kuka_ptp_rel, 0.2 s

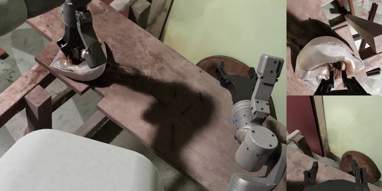R joints 9 8 4 -116 7 54 9, 568 -234 176, 95 13 -30, 13 -99 -1, 72. L joints -101 16 130 -50 -27 -17 -71, 561 180 43, 0 0 -100, -73 69 0, 17. Camera -5 -7 876, 52 -3 -86, 24 -96 17

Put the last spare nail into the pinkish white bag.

L: PTP_REL {A1 -2.28, A2 0.02, A3 -0.46, A4 -2.19, A5 -1.25, A6 4.53, A7 -1.48}
L: GRIP(18.0)
